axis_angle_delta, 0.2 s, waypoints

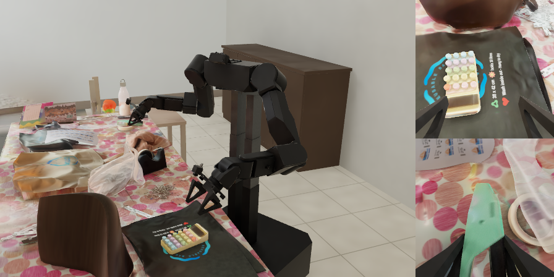R 194 -676 66, 48 -50 -72, -72 -70 1, 46. L 705 320 113, 72 -27 -64, -36 -93 -1, 89. Base. Camera 1553 1138 778, -70 -63 -34, -67 74 0

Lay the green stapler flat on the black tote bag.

right position: 2.2 1.7 3.7; rotation: -0.74 -0.66 0.06 7.4; gripper: 0.0
left position: -1.1 -1.9 0.6; rotation: -0.10 -0.01 -0.99 3.3; gripper: 9.0
base: 0.0 0.0 -0.1
